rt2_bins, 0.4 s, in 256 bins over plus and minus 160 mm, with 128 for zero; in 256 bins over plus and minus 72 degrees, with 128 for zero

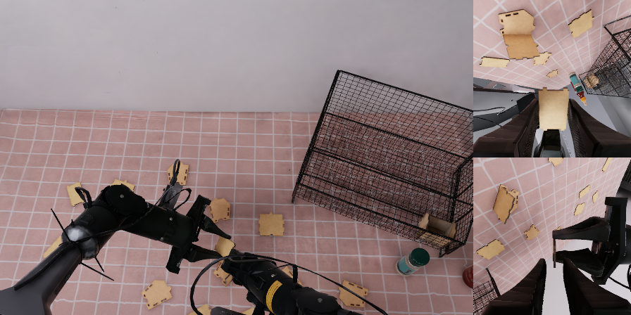R 210 -1 194, 58 46 -67, 10 77 63, 19. L 247 37 160, -10 -78 -62, 83 -41 37, 32. Camera 18 8 939, 47 0 -88, 0 -100 1

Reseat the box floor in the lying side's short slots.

0 137 135 118 128 128 128 205 128 128 128 128 128 128 201
